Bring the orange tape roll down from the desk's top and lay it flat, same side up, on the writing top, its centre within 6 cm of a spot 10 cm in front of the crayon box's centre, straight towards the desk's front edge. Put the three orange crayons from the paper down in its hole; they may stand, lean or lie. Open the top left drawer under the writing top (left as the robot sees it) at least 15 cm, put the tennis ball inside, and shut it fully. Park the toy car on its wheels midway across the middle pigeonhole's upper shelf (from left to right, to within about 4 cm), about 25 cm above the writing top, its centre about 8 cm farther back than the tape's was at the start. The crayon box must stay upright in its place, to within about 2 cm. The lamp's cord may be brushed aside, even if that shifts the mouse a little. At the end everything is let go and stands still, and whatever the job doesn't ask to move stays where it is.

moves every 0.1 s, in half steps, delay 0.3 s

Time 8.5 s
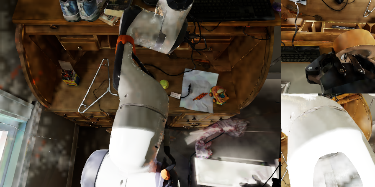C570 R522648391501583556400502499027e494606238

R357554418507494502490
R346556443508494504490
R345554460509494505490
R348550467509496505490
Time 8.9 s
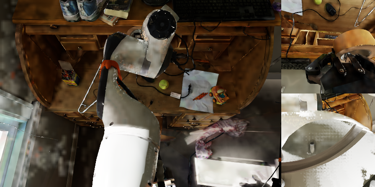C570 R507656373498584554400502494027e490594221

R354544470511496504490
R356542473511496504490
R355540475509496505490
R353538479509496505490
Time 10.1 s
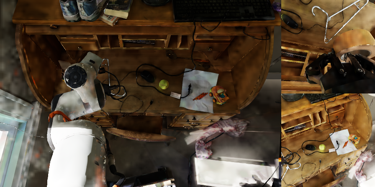C570 R438695352490587548403503474027e477594220

R369574523509498511490
R383590531509500511490
R394602538510502510490
R408618545510504510490
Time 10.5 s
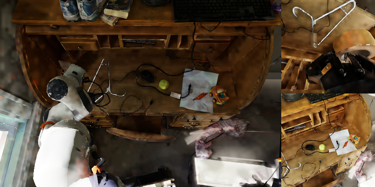C570 R417710346487588547405503469027e469599225

R416626549512506511490
R423618551512506511490
R430606553512506511490
R440576552512506511490
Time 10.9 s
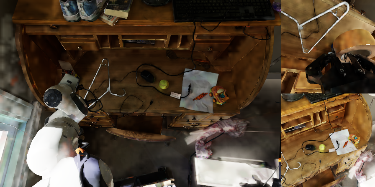C570 R405730344487588545406503467027e458609233

R447550552513506513490
R455528550511506514490
R462514545511506514490
R466508541510506512490
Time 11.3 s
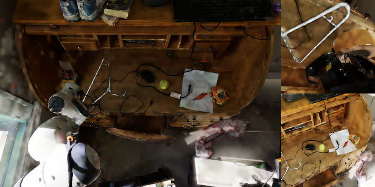C570 R399750344487588546406504467027e448622240

R468508540509506514490
R471514534507508512490
R474520532507508512490
R476518530507508512490
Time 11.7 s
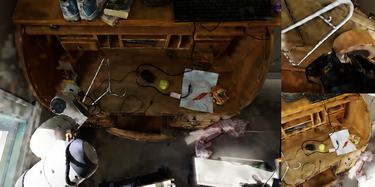C570 R398756346487587547406504466027e445628243

R477512529506508511490
R478508526505508509524
R478508526503508510524
R479508525503508510524
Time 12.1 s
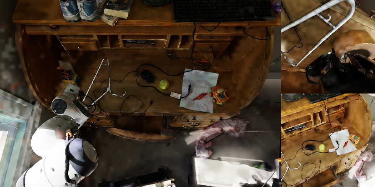C570 R397757347486586548406503466027e445630243

R478504526503508510516
R478496523505506509508
R481490518505504509500
R488490510502502506500
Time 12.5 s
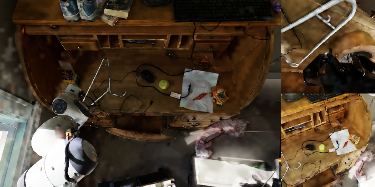C570 R397759347486587548406503467047e444631244

R496492501
R500496497
R502496496
R505498496
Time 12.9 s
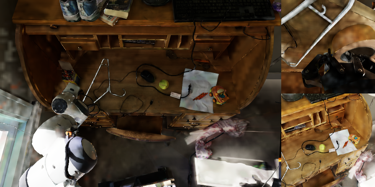C570 R394759351484585550405500470050e443634245

R505498496
R505498496
R505498496
R502496496
R502496496
R502496496
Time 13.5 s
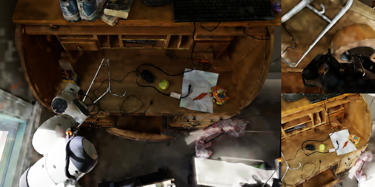C570 R394759351484585550405500470050e443634245

R502496496
R502496496
R502496496
R503498495
R505498496
R505500496
hold
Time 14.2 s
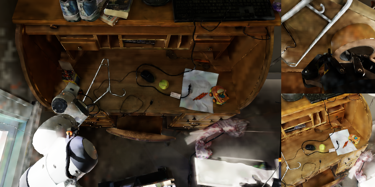C570 R394759351484585550405499470050e443633245

hold
hold
hold
hold
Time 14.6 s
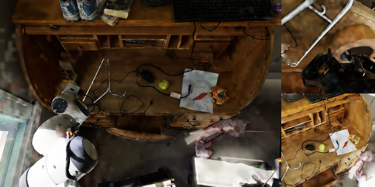C570 R394758350484585550405500470050e444633245

R500484497
R501468494
R503444487
R505424478
R498426457497502497500
R493434438495504497500
R473454398491510495500
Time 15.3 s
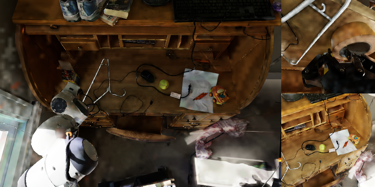C570 R394754350483584551405499469050e444630243

R457470369486516493500
R445480346485520494500
R438482336483522496500
R446502356486522496500
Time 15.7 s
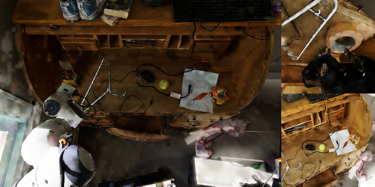C570 R391745342483585549405499469050e444621236

R455518379490522498500
R467562419499518498505
R472600450504514499505
R474632478510512500507
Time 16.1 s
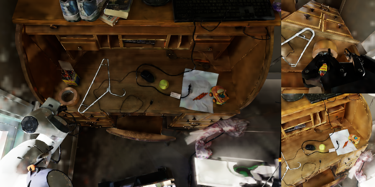C570 R380744318489589543403499476050e436615221

R467652498515508503500
R465642514518506503505
R458626522518504503500
R457592530515504503500
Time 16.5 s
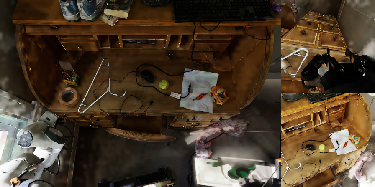C570 R377757305492591541402500480058e428620215

R456562531514502504500
R463532533512502505500
R467512532511502504500
R473502530509502505500
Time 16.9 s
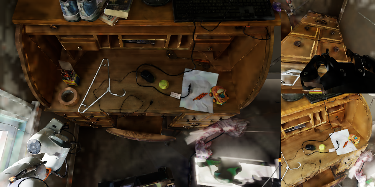C570 R376776302493589545402501482061e419635214

R475498526508502504500
R477498522508504504500
R478500521508504504500
R480504517507502502500
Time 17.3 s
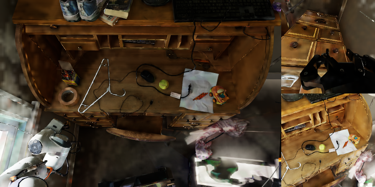C570 R374778304492588546402501481061e417639214

R486506511
R494506508
R499502506
hold
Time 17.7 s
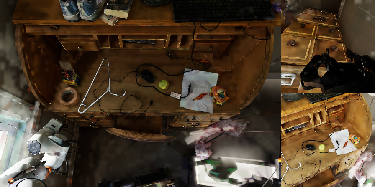C570 R372778305492587548402500483061e416641213

R503496500
R502496499
R502496496
R502498496
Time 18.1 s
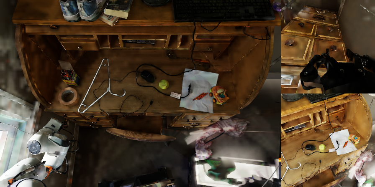C570 R371779307492586550402501483061e415643212

R502498496
R502498496
R502498496
R502498496
R502498496
R502498496
R502498496
R502498496
R502498496
R502498496
R500510503
R497522513
R494544528498500501494
R489562543500500500494
R485572554502498499494
R482578557
R482574551
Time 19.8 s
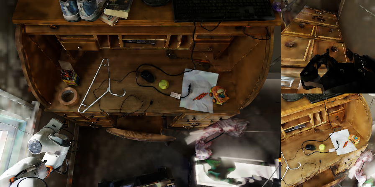C570 R371780307491587549401499484057e415644214

R484568547
R485560541
R487554537
R487542529
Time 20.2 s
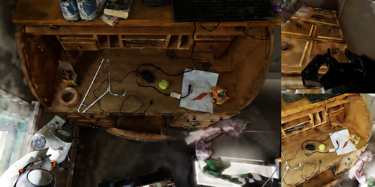C570 R371787312491587549401499484053e415651219

R488534520
R490528513
R492526509
R495524509499498496460
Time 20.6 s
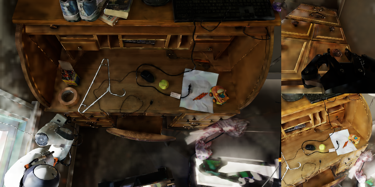C570 R370791316491587549401498484053e415656222

R495520509500498497460
R495514509502498499460
R497508505502498499460
R497502503500498500467
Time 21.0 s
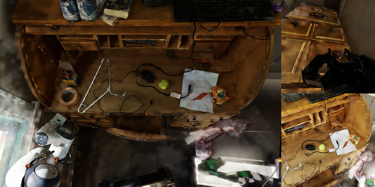C570 R370793317491587549401500484046e415658222

R500498500500498500467
R500498500500498500467
hold
hold
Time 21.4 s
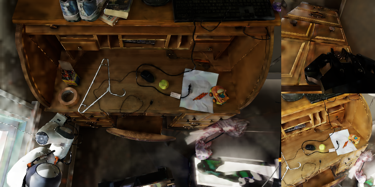C570 R369794317492587549401500483033e415659222

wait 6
R500498484
R500498469
R500498438
R501498403
R501498369
R501496344
R501496328
R501496323
R501496323
R501496325
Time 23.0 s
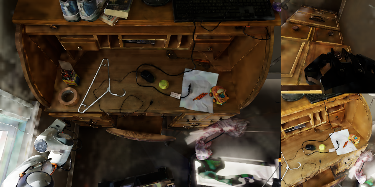C570 R369794307492586550402501483033e412658214

R503496340
R503496353
R502496379
R502496402
